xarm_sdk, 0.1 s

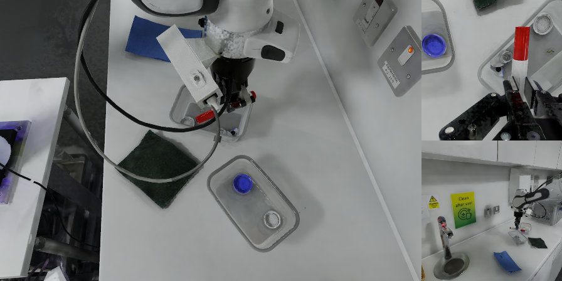R 652 -32 109, -2 0 -100, -41 91 1, 16. Camera 598 -340 555, 3 45 -89, 100 -7 0
arm.set_servo_cartesian([651.7, -32.2, 108.7, 179.6, -0.8, -155.7])
arm.set_gripper_position(155)

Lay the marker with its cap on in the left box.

arm.set_servo_cartesian([631.4, 2.4, 108.6, 179.9, -0.1, -178.3])
arm.set_gripper_position(0)
